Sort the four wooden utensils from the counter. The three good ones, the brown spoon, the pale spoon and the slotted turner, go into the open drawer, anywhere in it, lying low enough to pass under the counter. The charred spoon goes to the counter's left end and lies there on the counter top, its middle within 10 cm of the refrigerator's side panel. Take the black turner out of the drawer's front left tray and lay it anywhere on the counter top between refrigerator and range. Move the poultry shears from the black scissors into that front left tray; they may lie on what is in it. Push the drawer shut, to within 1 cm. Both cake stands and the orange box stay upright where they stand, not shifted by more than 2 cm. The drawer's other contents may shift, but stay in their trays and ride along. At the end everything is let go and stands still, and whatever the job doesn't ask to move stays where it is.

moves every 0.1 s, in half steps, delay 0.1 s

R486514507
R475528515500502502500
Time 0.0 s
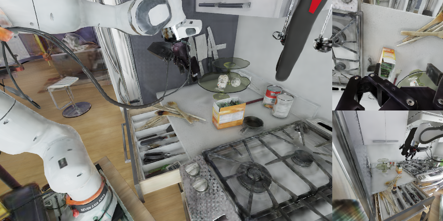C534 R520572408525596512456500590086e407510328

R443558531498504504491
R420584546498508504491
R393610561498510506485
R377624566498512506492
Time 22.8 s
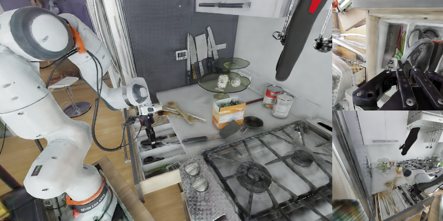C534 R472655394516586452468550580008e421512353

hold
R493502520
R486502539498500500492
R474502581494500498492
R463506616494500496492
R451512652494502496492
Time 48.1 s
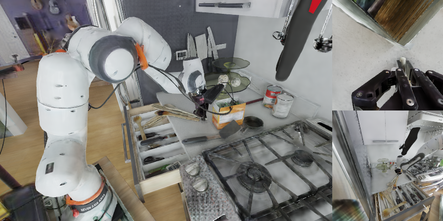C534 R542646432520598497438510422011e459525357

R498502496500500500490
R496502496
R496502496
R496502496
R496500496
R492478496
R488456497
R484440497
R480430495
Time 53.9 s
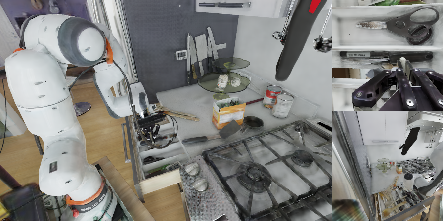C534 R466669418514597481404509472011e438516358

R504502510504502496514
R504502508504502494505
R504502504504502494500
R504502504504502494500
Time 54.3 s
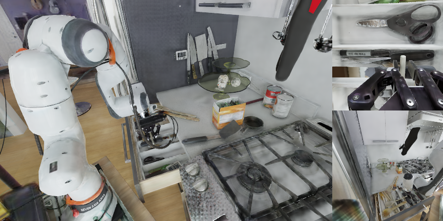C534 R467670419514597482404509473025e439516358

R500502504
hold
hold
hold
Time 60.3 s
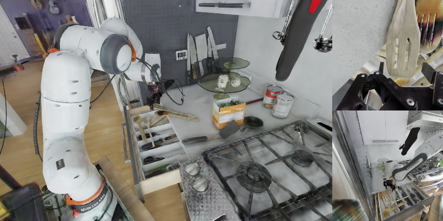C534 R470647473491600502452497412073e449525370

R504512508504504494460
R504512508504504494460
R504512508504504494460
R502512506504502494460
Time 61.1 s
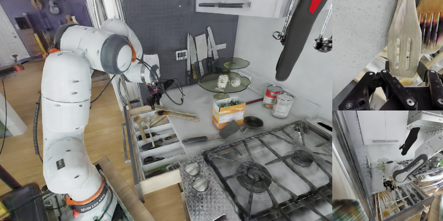C534 R470648475494600504450501413054e449525370

R500504496
R500504496
R498490496
R498478496
R496460494
R496442494
R494434494
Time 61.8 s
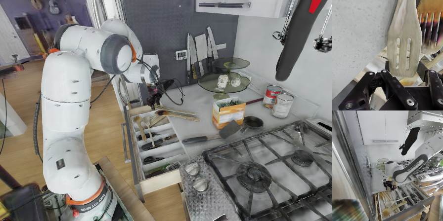C534 R470647475495600505450502413054e449525370

R494432490
R491444488
R491456486496498504490
R491466486496498504490
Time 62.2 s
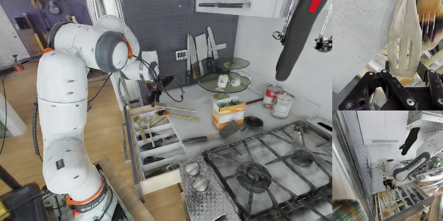C534 R470642475496600506450503414054e447523369

R491472488496498506490
R493474488496498504490
R491474488496498504490
R494474492
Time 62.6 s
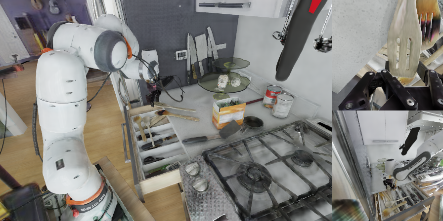C534 R470642475495600505449502414054e446523368

R498478496
R500486500
R502496502
hold
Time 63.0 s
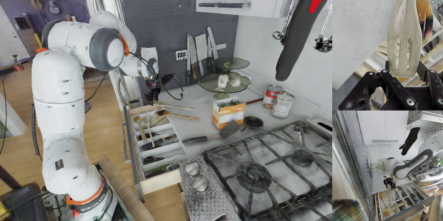C534 R469638474494600504450501413054e445522367

R500506502
R500506504
R500506504
R500506504
R500504504
R500504504
R500502504
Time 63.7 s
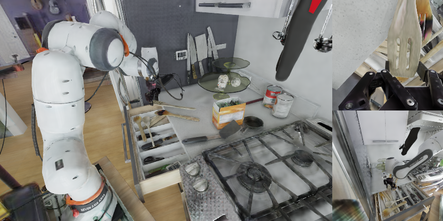C534 R469638473494600504450500413054e445522367

R502500504
hold
hold
hold
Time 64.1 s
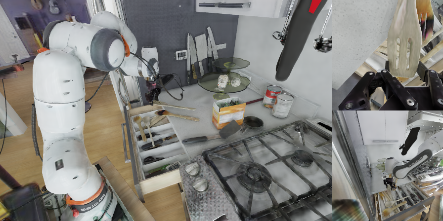C534 R469639474494600504450500413054e445522367

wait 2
R494498506500508500490
R487496515500518498490
R471490531500538498490
R458486546502556496490
R445480563502578492490
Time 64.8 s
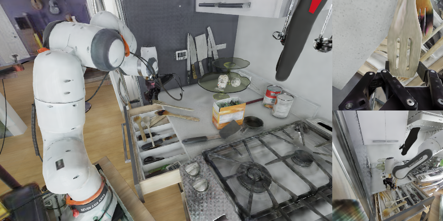C534 R467638476494600505442501418054e444522368

R437474573500594490490
R438492579499598488490
R442510577497598486490
R461562558497574486490
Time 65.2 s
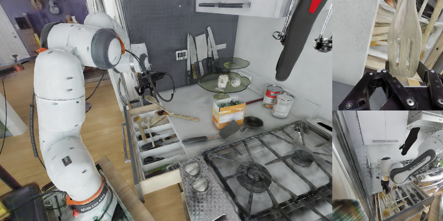C534 R456634487499600507413503450054e441523373

R478604541499554488490
R495632526499534488490
R507644524504522490490
R519630525504510490490
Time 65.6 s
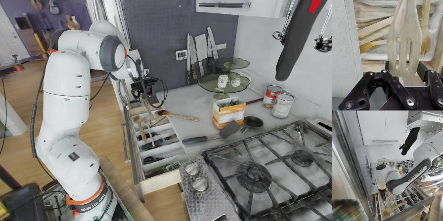C534 R451644492505600505404506473054e440528381

R527612527504502492490
R533592528504496494490
R537580528506492494490
R529566525506492494490
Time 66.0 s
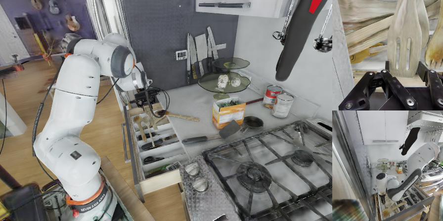C534 R454665493507600504404508474054e444538389

R519558521504494496490
R509540518504496496490
R505526516504496496490
R503514514504496494514
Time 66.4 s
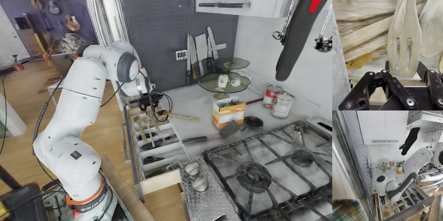C534 R457673494507600504404508473054e447543393

R503506512504496494513
R502502510504496494513
R502502508504496494507
R504502506504496496500
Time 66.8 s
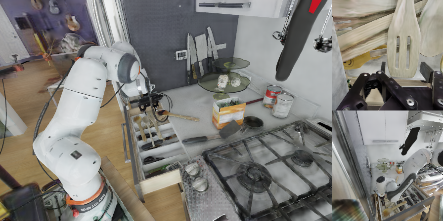C534 R457674495507600505404508473068e447544394

R504504506504498496500
R502504504
R500504502
hold
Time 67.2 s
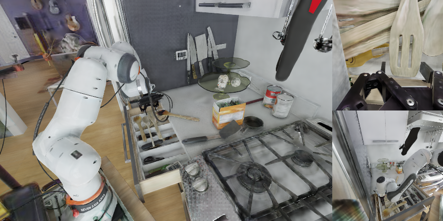C534 R458674496509599506405510471067e446544394

hold
hold
hold
hold
hold
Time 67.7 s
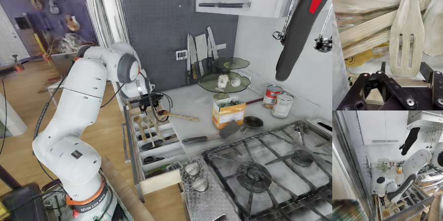C534 R457674496509599507405510471067e446544394

hold
hold
hold
hold
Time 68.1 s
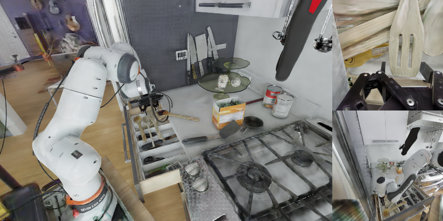C534 R457674496509599507405510472067e446544394

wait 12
R498478498
R496458496
R494420492
R489390486498498500500
R497358470494492502494
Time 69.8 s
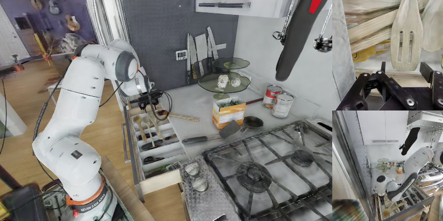C534 R458668497510599509405512472067e445541392

R504338456492486504494
R529334433490474506495
R548340416488466507500
R583384388486456507500
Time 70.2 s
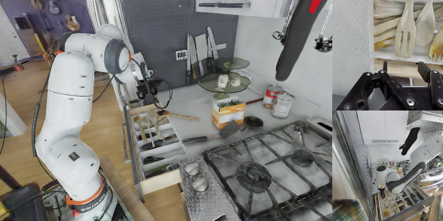C534 R461645494510599509407513466061e442530382

R606426371484450507500
R622462360484446507495
R626482358484444509495
R624488362484442509494
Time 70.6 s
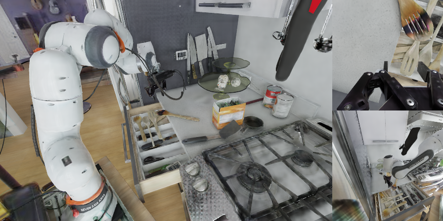C534 R480633476510599504417511446058e441521368

R622486368486440509500
R622482374488440507495
R622478376488442507500
R615482387490446506500
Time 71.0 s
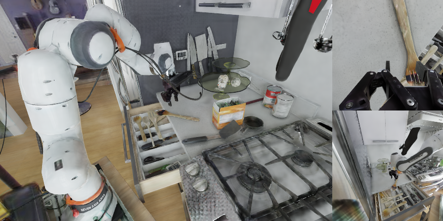C534 R500632457509600500432506427053e443518361

R607486397492452506500
R592500422494462508500
R579512442496472508500
R557516469498480508500
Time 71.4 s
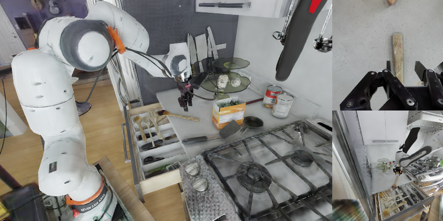C534 R522631437511599496451502413050e445517356

R544520492500486508500
R527516511502490506500
R519510521504492506500
R515506525504492504500
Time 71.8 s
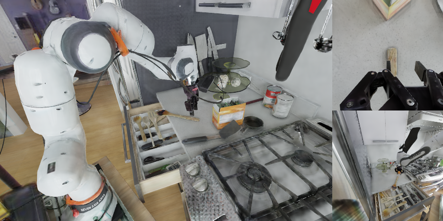C534 R527633431509599495454500411050e447518355

R515502525504492504500
R513502523504492504500
R513502523504492504500
R511504522504494504500
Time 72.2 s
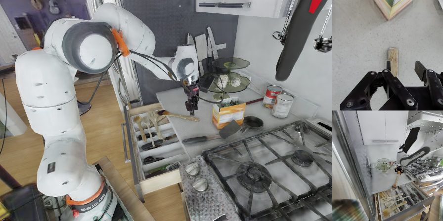C534 R528633432510599495455500411050e447518355

R507504518502496504500
R501504512
R496502506
R492498502
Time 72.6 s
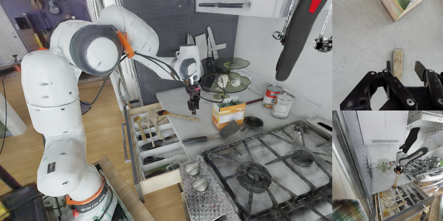C534 R530634434509600496458501409050e450520356

R492496500
R492496498
R494496496
R494496494
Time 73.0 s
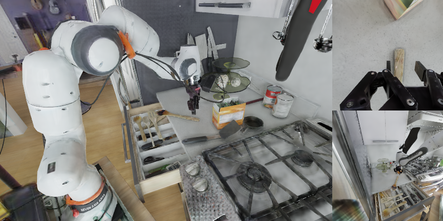C534 R530634435508600497458501409050e450520357

R496496494
R496496494
R496496494
R498496496
R498496496
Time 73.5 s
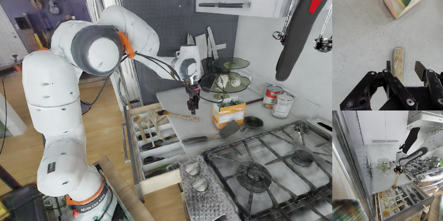C534 R529634435508600497458500409050e450520357

R498498498
hold
hold
hold
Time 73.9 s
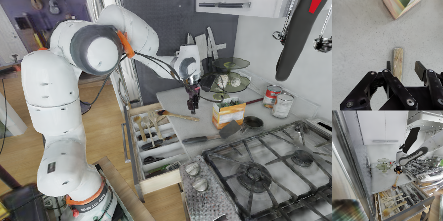C534 R529633435508600496458500409050e450520356

hold
R500516498
R502532498500502500500
R504546498
R508554502
R514556505
R518554507504504496500
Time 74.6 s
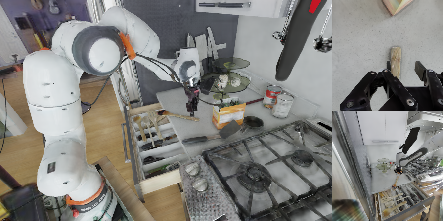C534 R527637433506600495458498409050e451520357

R520550507504504494500
R520540507502504494500
R518538507502502494500
R520538507502502492500
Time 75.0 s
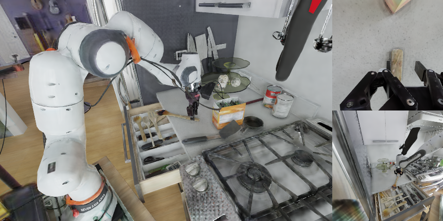C534 R528643433504600496457498410050e454522358

R520540507502502492500
R520538505502502492500
R518534505502504492500
R518528507500504492500
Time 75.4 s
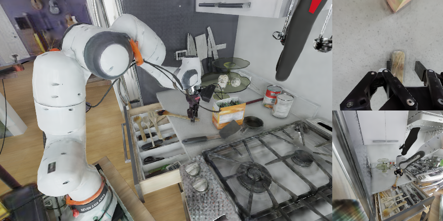C534 R528646433504600496457499410050e455523358

R518524507500504492500
R518522507502502492500
R518524509502502492500
R520524507502502492460
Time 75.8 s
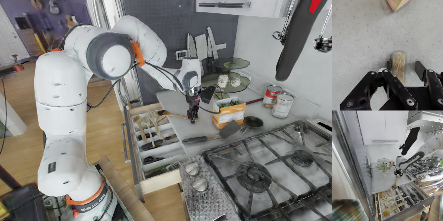C534 R528648433504600496457498410050e456524359

R518528507502502492460
R516528503500502494460
R514530499498502494462
R512532497498502496471
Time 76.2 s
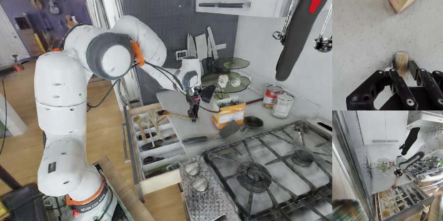C534 R529647434506600498457500410027e456524359

R512532497498504496476
R512532497498504496476
R512532497498504496476
R512532497
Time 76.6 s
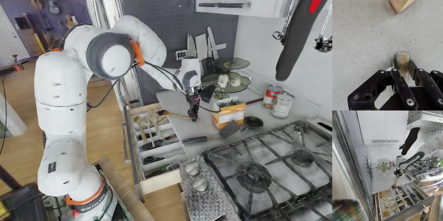C534 R529647434506600497457500410024e456524359

R512532497
R512532497
R512532497
R512532497
R512530497
R510528498
R510528498
R500500500500500500490
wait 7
R496478500
R494458500
R492444498
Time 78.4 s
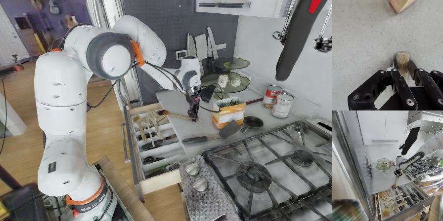C534 R529647434506600497457500410024e456524359

R490432500
R492442500
R494460500
R496476500
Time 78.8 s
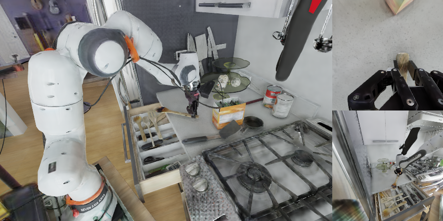C534 R528640434507600496456500410024e453521358

R496486500
R496488500
R498488500
R498488500
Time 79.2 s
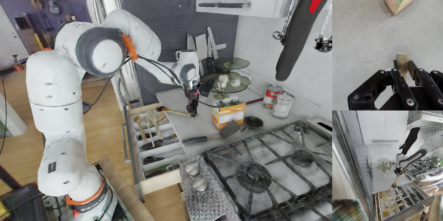C534 R528639434507600496456500410024e452521357

R500490500
R500492500
hold
hold
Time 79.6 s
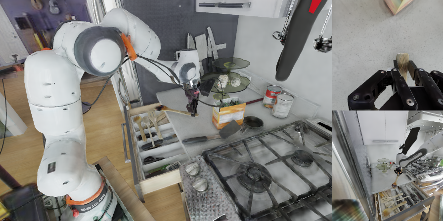C534 R528638434506600497457500410024e451520357

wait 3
R494502506500510500490
R489502513498522500490
R477500527498546500490
R466498544496566500490
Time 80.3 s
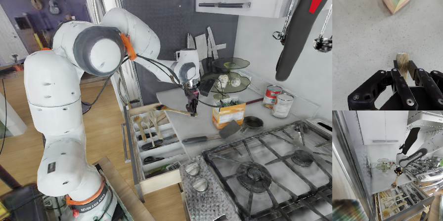C534 R527638434506600497452500412024e451520357

R457498560496588502490
R451498570496604502490
R453502574496612502490
R455506576494616502490
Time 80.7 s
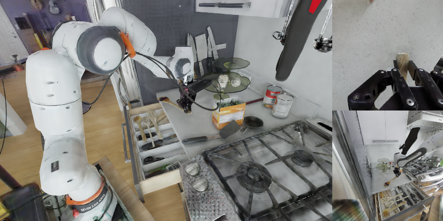C534 R518636442502600493421497439024e450521360

R457508576496620504490
R459510576496620504490
R460510578496622504490
R460508578496622504490
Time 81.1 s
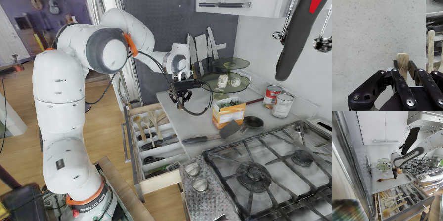C534 R509635452494600493400494492024e450523365

R450510592496620504490
R445510607496620506490
R438514629498612504490
R435518645498604504490
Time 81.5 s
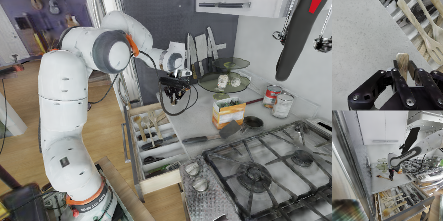C534 R501635463488599498410490543024e450525369

R435524657498590502490
R440528665498580502490
R451534662500570500490
R461538658500564498490
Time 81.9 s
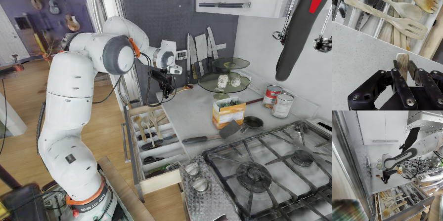C534 R487634486485599504442488580024e449531379

R482544639500554498490
R498550624498544498490
R514558591498530496490
R523564561496520496490
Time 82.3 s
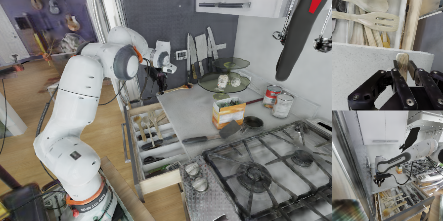C534 R480637505486599509462486591024e449541390

R524558535496514496490
R521546521496512494490
R515532513496510494490
R511520512496508494490
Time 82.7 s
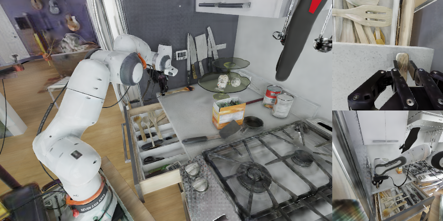C534 R482643510485598510466486593024e450548394

R508518510496508494516
R508518508496508494516
R508520506494508494516
R506520504496506494510
